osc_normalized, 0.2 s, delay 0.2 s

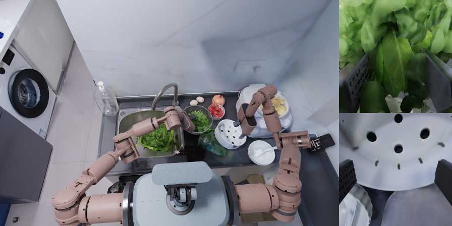R 411 -420 305, -5 -2 -100, 100 2 -5, 82. L 484 -139 287, 20 -46 -87, -92 -38 -1, 47. Camera -80 39 1374, 52 -3 -86, -6 -100 0

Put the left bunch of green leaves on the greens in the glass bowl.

[0.000, 0.000, 0.000, 0.000, 0.000, 0.000, -0.99, -0.001, -0.005, 0.002, -0.003, -0.004, -0.004, 0.07]
